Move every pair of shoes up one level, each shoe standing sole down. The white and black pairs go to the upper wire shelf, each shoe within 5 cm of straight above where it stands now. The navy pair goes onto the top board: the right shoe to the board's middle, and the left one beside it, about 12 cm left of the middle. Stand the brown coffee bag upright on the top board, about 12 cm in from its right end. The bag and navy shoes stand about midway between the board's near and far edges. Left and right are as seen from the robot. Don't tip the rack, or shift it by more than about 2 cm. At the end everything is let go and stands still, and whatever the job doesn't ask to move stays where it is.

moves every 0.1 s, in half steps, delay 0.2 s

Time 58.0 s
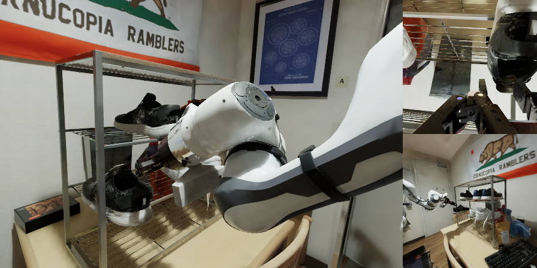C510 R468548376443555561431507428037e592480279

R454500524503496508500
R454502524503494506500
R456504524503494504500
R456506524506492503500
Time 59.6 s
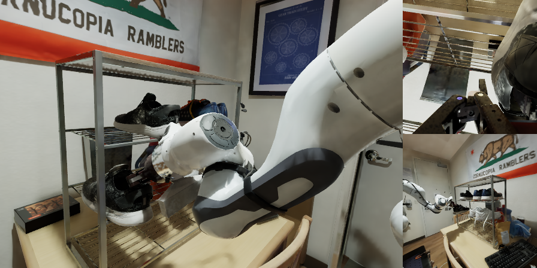C510 R458560387443554562435517426037e574485286

R474484500510484499500
R476482499508486501500
R478480499508488501500
R478478497506490503500
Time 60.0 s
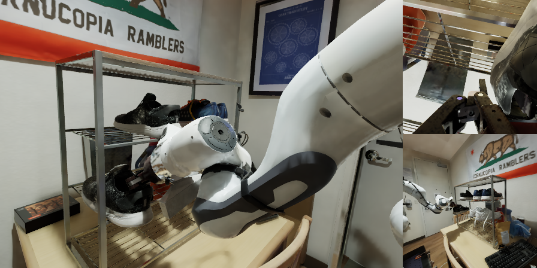C510 R457561388443554562438521425037e572485287

R478480497506490503500
R478480497506490503500
R482482498504492503500
R488488498502494502500
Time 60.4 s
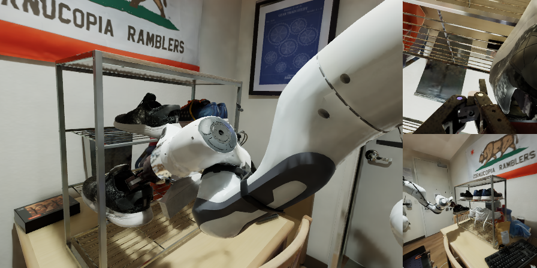C510 R457560388442553562439522424037e572486287

R492492499
R496496497
hold
hold
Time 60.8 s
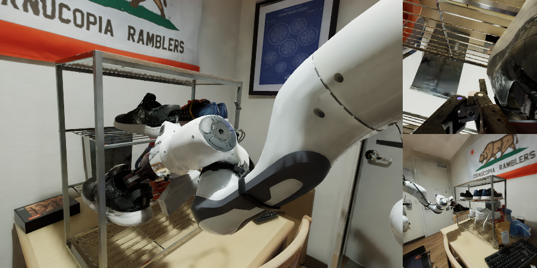C510 R455558388440551561441523423037e571486288

hold
hold
hold
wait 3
R502504498
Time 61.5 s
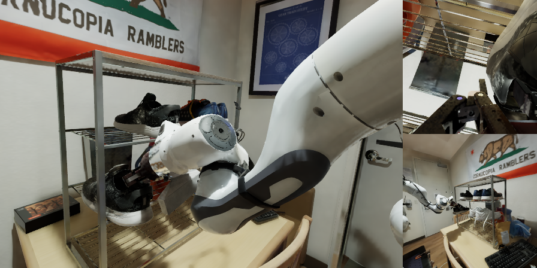C510 R454558388439551561441523422037e572485288

R502504498
R504504501
R504504501
R504504501
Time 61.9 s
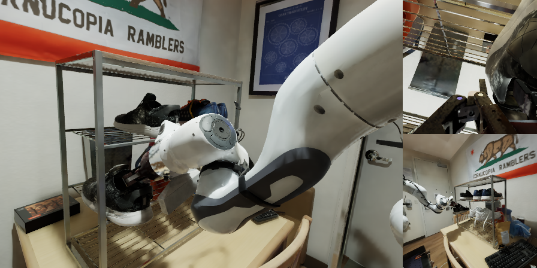C510 R454558387439551560441522422037e572485289

R504504501
R504502501
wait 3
R500500500500502500464
R500500500500502500464
R500500500500502500467
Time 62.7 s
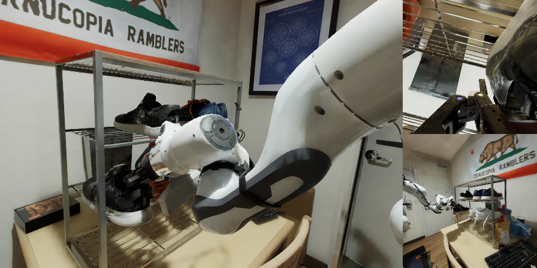C510 R455558387439552560441522422035e572485289

R500500500500502500477
R500498502500502500487
R500498502500502500489
R500498502500502500489
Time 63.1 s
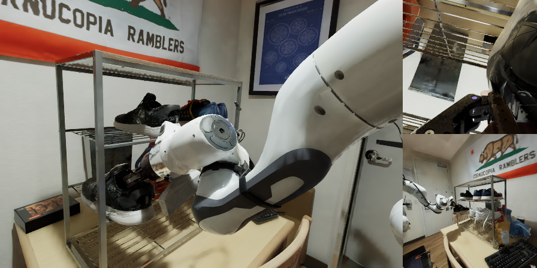C510 R455558387439552560442522422012e572485289

R500498502500502500490
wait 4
R504492499502502502490
R506486497505500505490
R506486497505500505490
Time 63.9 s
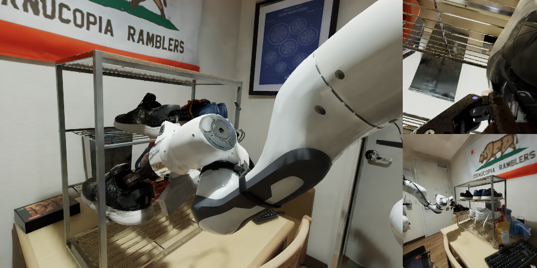C510 R455558387440552561441522422011e572485289

R504486499505500505490
R502486502505500507490
R499486504503500506490
R499486504503500506490
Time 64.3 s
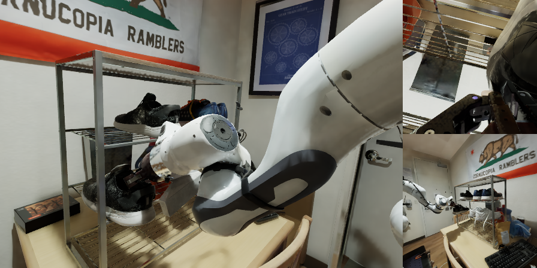C510 R456558386440552561441523423011e573485287

R497486504503498506490
R498486502503498504490
R496488499503498504490
R498494498
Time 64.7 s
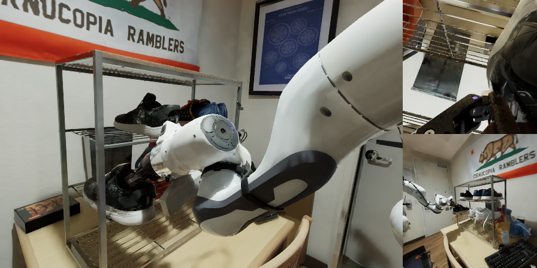C510 R456558387440551562440523423011e572485287

R498498498
hold
hold
hold
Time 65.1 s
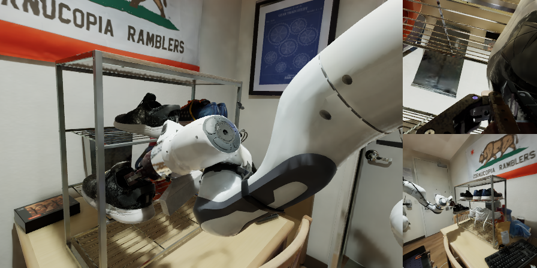C510 R455557387439549562441523423011e572486286

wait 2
R508494499
R516488498
R531482496500502498490
R540480491
R552480487501502496490
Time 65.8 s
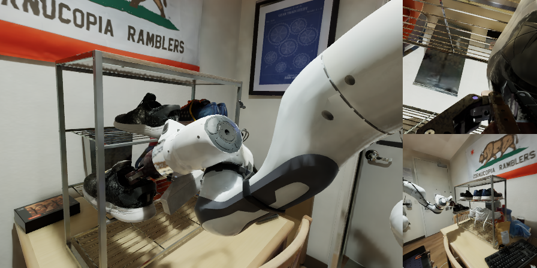C510 R457555387439548562440523423011e573486285

R562480486501504494490
R571484483501504492490
R573486482501506490490
R573490482502506488490
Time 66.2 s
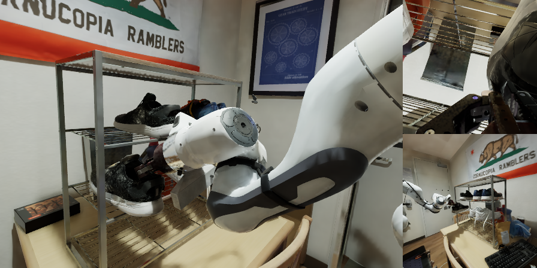C510 R463550386439546564439523425011e579484281

R571492479502506488490
R570492477502508486490
R570494473502508486490
R569492469504508486490
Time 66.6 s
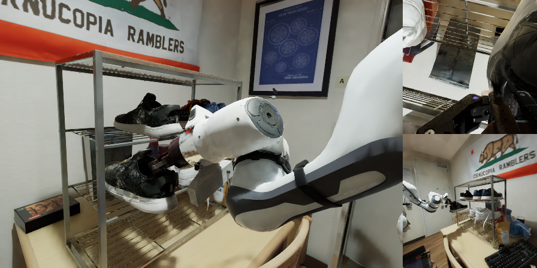C510 R472545382440547565437523426010e589482276

R569492467504508486490
R569490465504506486490
R572488461504506484490
R572488459504506484490
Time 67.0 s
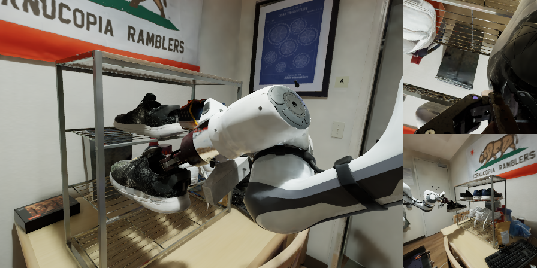C510 R480542377443548567436524427010e601482271

R572488457504506484490
R571484453504506484490
R573480451506504485490
R574474447506504487490
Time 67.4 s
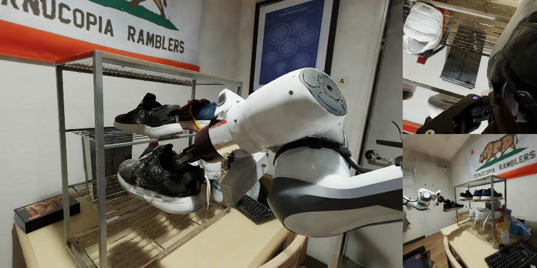C510 R488538370445549567435526428010e614484266

R576472446506504487490
R580464442504502486490
R583456441504502486490
R577438440505500491490
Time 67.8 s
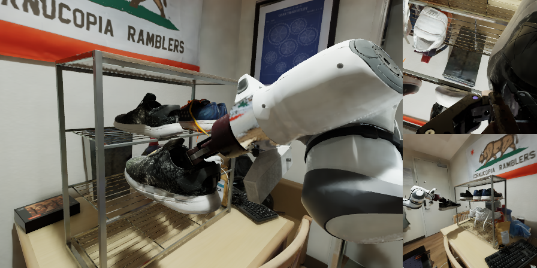C510 R496532361446549568435526429010e630489263

R570424443505500493490
R545414464507500495490
R524410487508502497490
R483412520508502497490
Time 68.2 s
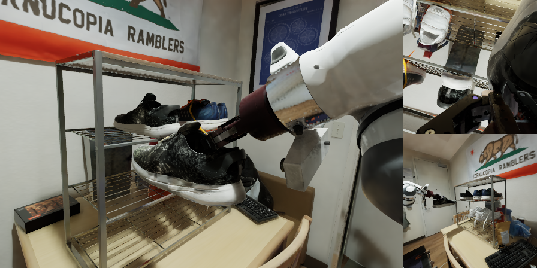C510 R504520350444548567436525428010e647497262

R451418548506504497490
R432438570507504495490
R416454582505504493490
R408468582505502491490
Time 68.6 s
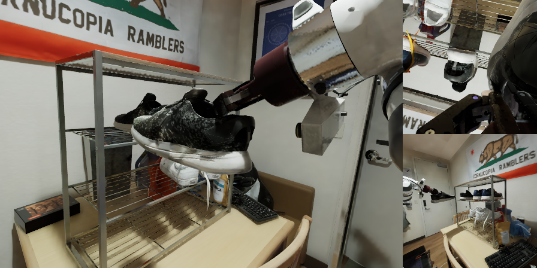C510 R504505349441542568434523428010e649499261

R402482582505500491490
R399490577505498491490
R404496572503498490490
R404500572503498490490
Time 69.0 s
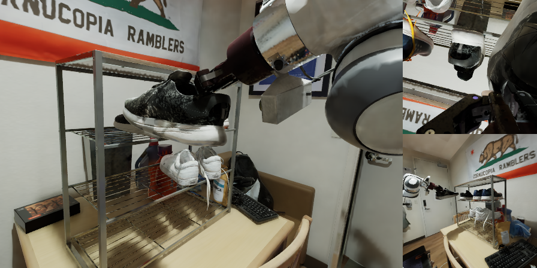C510 R495498359441540570432523430010e636491262

R401504573503498492490
R411506565503498492490
R408512566501498492490
R406514568501496494490
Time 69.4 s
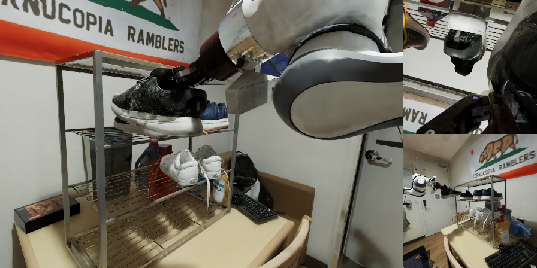C510 R485496368441539570432524430010e623484267

R420514556501496494490
R417516559499496494490
R415518561499498494490
R411518565497498494490
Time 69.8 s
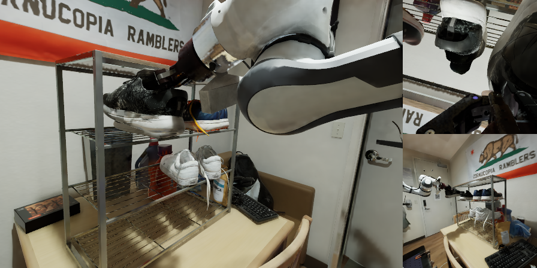C510 R475496375440538570433524430010e611479273

R408518566497498496490
R412516567497498496490
R417514563497496496490
R424516558497498496490
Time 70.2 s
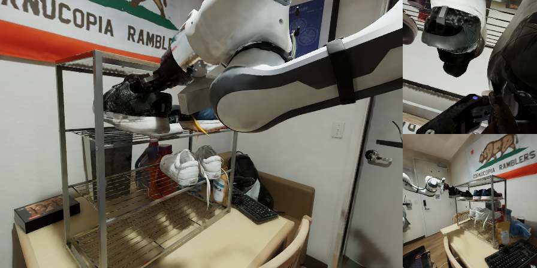C510 R465498383441540570433525430010e601477280

R430516555495498495490
R435518550495498495490
R443516547495500495490
R457510537497500496490
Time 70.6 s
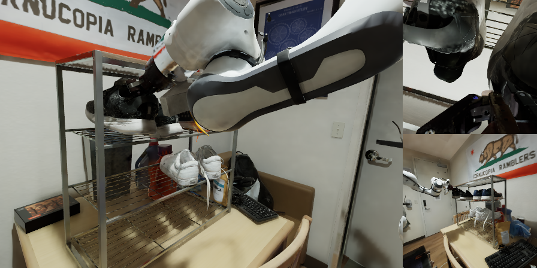C510 R456501390441541570434525429010e592476287

R463510531497500494490
R468512526497502494490
R472514525495502493490
R479512523495504493490
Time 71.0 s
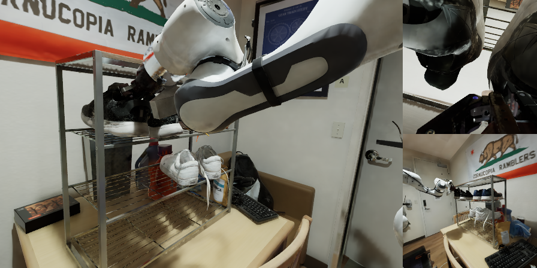C510 R451504394441543569434524429010e586476293

R485510520495502491490
R490512515493502491490
R492510513493502491490
R494512511491500489490
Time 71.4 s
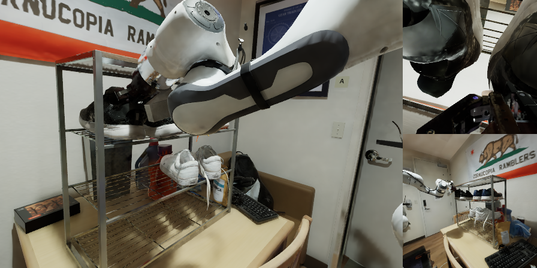C510 R448507396443544569434524429010e584476294

R497512510491500489490
R497508510493500489490
R497502510495498491490
R497502510497498492490
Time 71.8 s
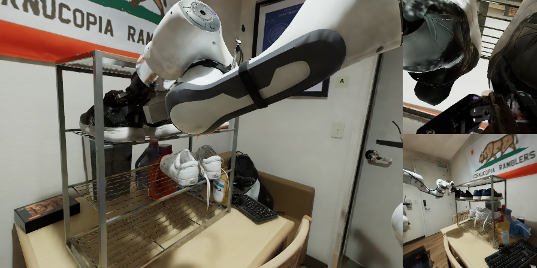C510 R448509396444547568433524429010e583476296

R497502510497498492490
R497502508497498492490
R497502508497498492490
R497500508499498492490
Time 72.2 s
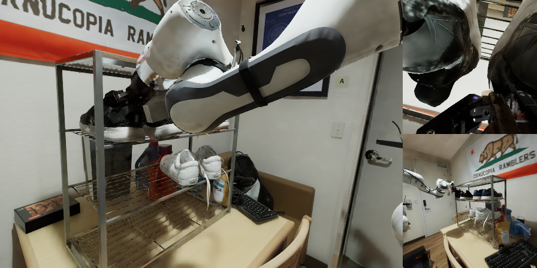C510 R448509396444548568434523429010e584476297

R499500508
R499498504
hold
hold
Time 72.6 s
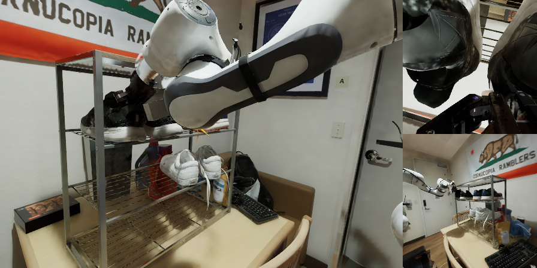C510 R448509397446550567435525428010e584475299

hold
hold
hold
hold
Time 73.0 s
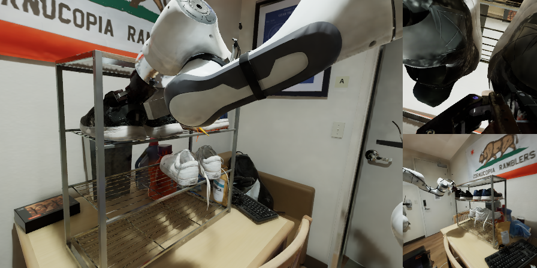C510 R448509397445551567435525428010e584474300

hold
R502498500500502500516
R502498500498502498516
R502498500498502498516
R504502501498502498507
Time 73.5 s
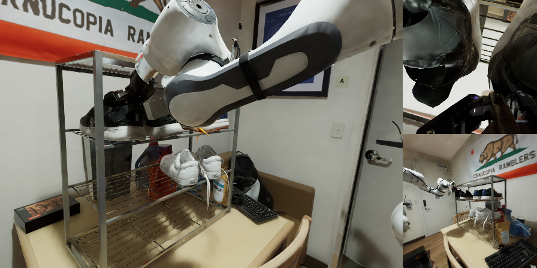C510 R447509397445551567436525428015e584474300

R504510503
R504512501
R504510501
R502508500
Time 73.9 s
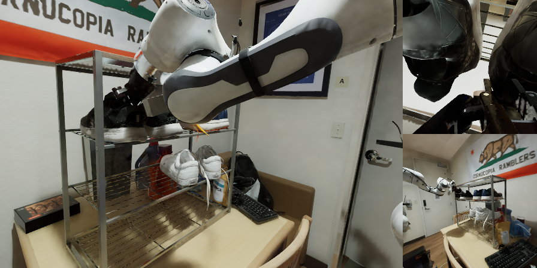C510 R447508397446551567435525428026e584474300

R502508500
R500508500
R500506500
R500504498
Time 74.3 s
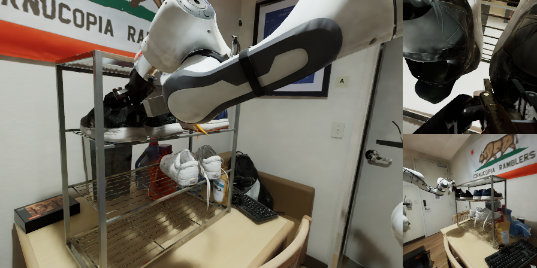C510 R448508397446551567435526429026e584474300

hold
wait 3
R506486485
R514470472
R525460463
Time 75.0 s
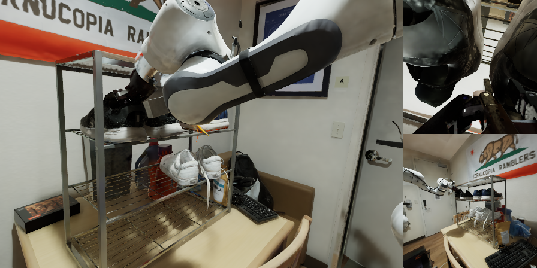C510 R448509397447552567435525429026e585474300

R534456458
R542458459
R548460460
R560462474498502500500
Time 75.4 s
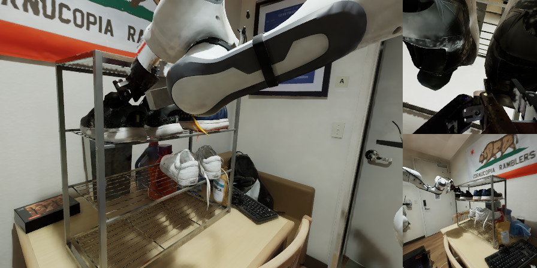C510 R450503392445551566436525427026e589473297

R571462485496502501500
R583470511494502503540
R590480534493500505540
R583492542493500505540
